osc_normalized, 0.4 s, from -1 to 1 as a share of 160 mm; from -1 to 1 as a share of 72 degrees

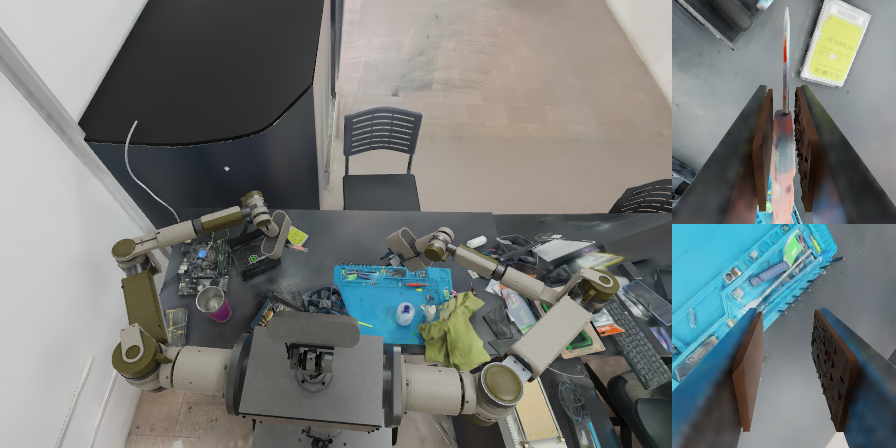R 469 -191 150, 11 46 -88, 57 69 44, 25. L 505 183 148, 26 -9 -96, 94 -21 27, 10. Camera -124 -45 1373, 51 3 -86, 8 -100 1

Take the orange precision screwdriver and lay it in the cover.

[-0.140, -0.470, -0.293, -0.214, 0.138, -0.443, 0.43, 0.058, 0.495, -0.172, -0.017, 0.151, 0.526, 1.00]
